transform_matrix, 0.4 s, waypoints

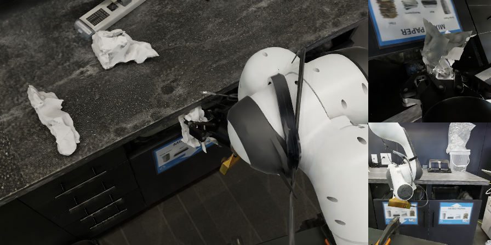R 601 142 -97, 75 57 -35, -48 82 32, 64. Camera 104 291 865, 45 -11 -89, -23 -97 0
matrix: -0.465 -0.476 0.746 0.601 0.070 0.821 0.567 0.142 -0.882 0.316 -0.349 -0.097; gripper: 0.064

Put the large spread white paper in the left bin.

matrix: -0.287 -0.522 0.803 0.659 0.101 0.817 0.567 0.155 -0.953 0.244 -0.181 -0.099; gripper: 0.025
